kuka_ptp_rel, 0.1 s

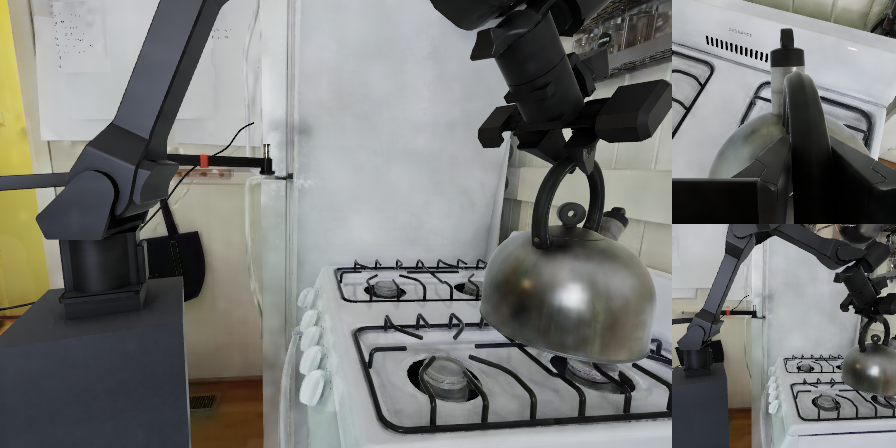R joints -19 114 93 -24 -15 -14, 526 -136 277, 72 2 -69, 2 -100 0, 12. Camera 78 -394 266, 41 90 -17, 91 -41 3

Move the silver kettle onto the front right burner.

PTP_REL {A1 1.03, A2 -4.89, A3 -6.34, A4 2.01, A5 2.20, A6 2.03}
GRIP(0.0)
